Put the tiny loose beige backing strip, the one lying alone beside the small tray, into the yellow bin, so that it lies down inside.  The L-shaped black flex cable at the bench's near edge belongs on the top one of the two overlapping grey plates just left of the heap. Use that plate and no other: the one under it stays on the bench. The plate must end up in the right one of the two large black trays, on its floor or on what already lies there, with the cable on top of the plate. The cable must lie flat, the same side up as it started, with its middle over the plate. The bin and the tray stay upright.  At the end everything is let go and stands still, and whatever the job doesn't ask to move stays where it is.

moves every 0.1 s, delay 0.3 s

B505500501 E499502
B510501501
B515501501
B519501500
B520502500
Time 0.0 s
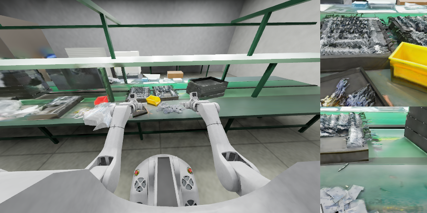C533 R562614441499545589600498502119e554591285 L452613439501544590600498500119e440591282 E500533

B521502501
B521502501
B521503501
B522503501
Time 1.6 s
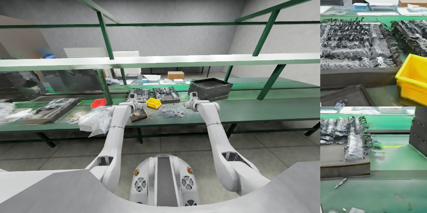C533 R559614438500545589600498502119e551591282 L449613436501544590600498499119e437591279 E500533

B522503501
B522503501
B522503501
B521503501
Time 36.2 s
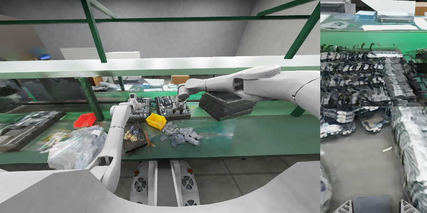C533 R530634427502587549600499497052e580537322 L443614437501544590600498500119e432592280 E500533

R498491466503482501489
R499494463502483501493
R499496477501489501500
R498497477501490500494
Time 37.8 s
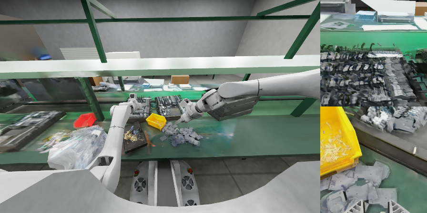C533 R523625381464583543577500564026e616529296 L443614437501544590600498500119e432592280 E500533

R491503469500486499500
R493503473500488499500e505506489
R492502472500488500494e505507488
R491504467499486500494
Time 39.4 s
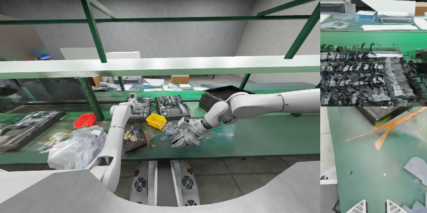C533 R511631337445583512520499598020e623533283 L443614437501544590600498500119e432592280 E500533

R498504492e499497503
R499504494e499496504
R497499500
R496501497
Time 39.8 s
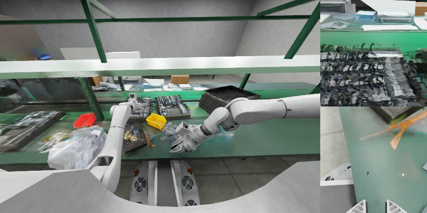C533 R508634330445582512520499598020e623534281 L443614437501544590600498500119e432592280 E500533

R497502495
R497503494
R497503495
R498502496
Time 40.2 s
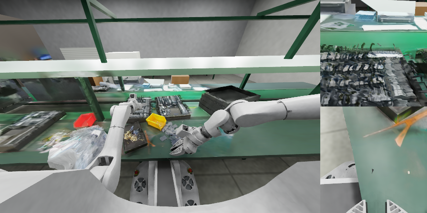C533 R508635328445583512520499598020e623534282 L443614437501544590600498500119e432592280 E500533

R498501497
Re499496504
Re499496504
R500497505
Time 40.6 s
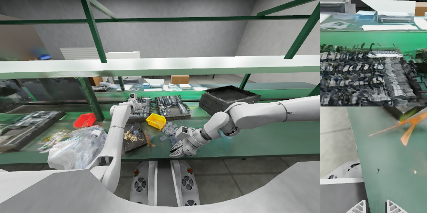C533 R507636326445583512520499598020e623534282 L443614437501544590600498500119e432592280 E500533

R500498503
hold
hold
hold
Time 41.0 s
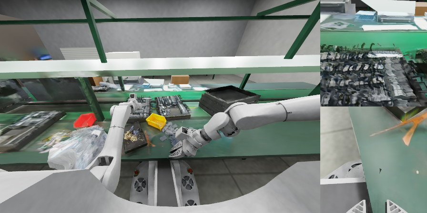C533 R507637326445583512520499598020e623533282 L443614437501544590600498500119e432592280 E500533

hold
hold
hold
hold
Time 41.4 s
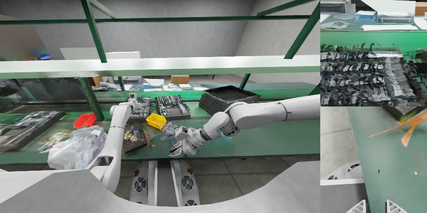C533 R507636326445583512520499598020e623533283 L443614437501544590600498500119e432592280 E500533

hold
R494502501
R488503503500499499500
R480503505
R477503505
R479504503
R482504503
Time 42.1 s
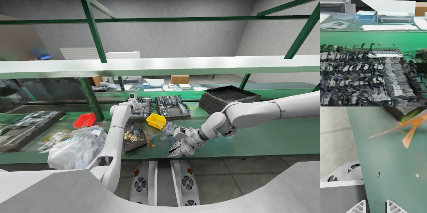C533 R504637327446583512520499598020e621533287 L443614437501544590600498500119e432592280 E500533

R485503503
R487502502
R489501502
R492500502
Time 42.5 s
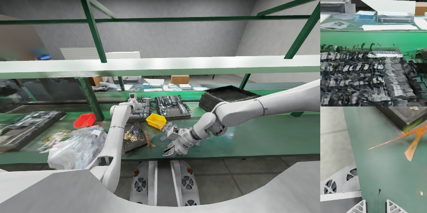C533 R498639328446583511520499598020e616533295 L443614437501544590600498500119e432592280 E500533

R494502501
R495503501
R495504502
R495504502
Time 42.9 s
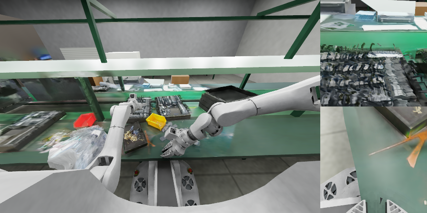C533 R495641328446584511519499598020e614534299 L443614437501544590600498500119e432592280 E500533

R496502502
R497499502
R500500500500500500500 B500500500
R500500500
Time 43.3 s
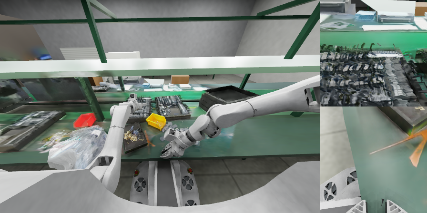C533 R494642328446584511520500598020e613535299 L443614437501544590600498500119e432592280 E500533

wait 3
R499500501
R498500502
R499500502
R500500501
hold
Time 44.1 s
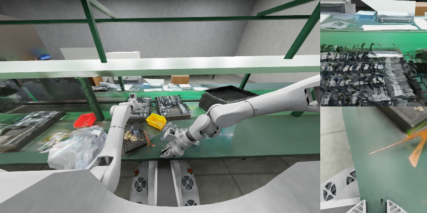C533 R494642328446584511520500598020e613535300 L443614437501544590600498500119e432592280 E500533

hold
R499500500500500501480
R498501500500500501480
hold
hold
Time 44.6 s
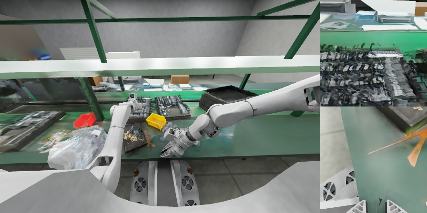C533 R494643329446584511520500598011e613535300 L443614437501544590600498500119e432592280 E500533

R500496500
R500492500
R504486503
R508482507
R511480510
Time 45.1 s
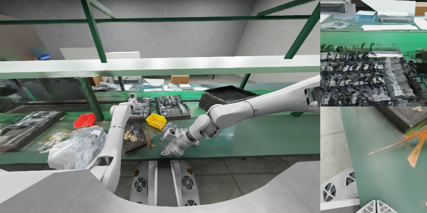C533 R494642329446583511520500598000e613535299 L443614437501544590600498500119e432592280 E500533

R512480511
R510484510
R507488509
R504493505
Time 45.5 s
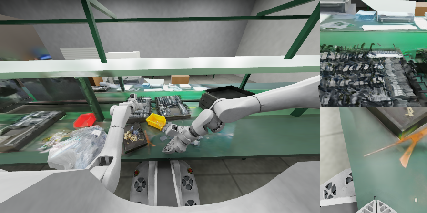C533 R497636330446583510520501598000e615532297 L443614437501544590600498500119e432592280 E500533

R501496503
R500498501
hold
hold
